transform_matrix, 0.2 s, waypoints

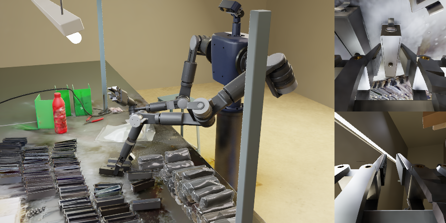R 614 -266 360, 54 68 50, 15 51 -85, 18. L 661 35 33, 37 -21 -91, 50 87 0, 29. Camera 984 1681 956, -32 -88 -34, -94 34 0
right matrix: 0.827 0.145 0.542 0.614 -0.532 0.510 0.676 -0.266 -0.178 -0.848 0.499 0.360; gripper: 0.018
left matrix: -0.787 0.497 0.366 0.661 0.452 0.868 -0.207 0.035 -0.420 0.003 -0.908 0.033; gripper: 0.029

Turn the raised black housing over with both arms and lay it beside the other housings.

right matrix: 0.829 0.144 0.540 0.613 -0.531 0.508 0.679 -0.263 -0.177 -0.850 0.497 0.360; gripper: 0.019
left matrix: -0.789 0.494 0.366 0.660 0.447 0.870 -0.209 0.035 -0.421 -0.001 -0.907 0.024; gripper: 0.025
